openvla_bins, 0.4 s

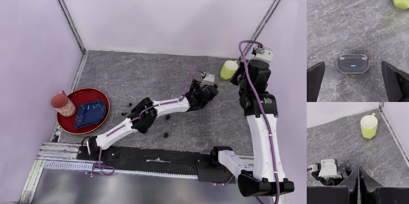R 358 -125 718, 30 -62 72, 93 35 -8, 0. L 284 -79 1008, 29 -60 74, 95 25 -17, 83. Camera 919, 1 -50 -87

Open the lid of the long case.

128 128 128 128 128 128 0 128 127 127 128 128 128 255
